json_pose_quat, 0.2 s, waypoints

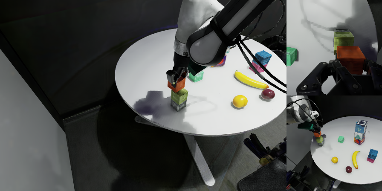R 602 202 160, 12 3 -99, -20 98 0, 48. Camera 152 533 657, 65 -24 -72, -42 -90 -9
{"arm": {"position": [0.602, 0.202, 0.160], "rotation": [0.064, -0.101, 0.993, 0.006], "gripper": 0.048}}

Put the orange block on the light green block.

{"arm": {"position": [0.587, 0.193, 0.158], "rotation": [0.068, -0.103, 0.992, 0.007], "gripper": 0.009}}
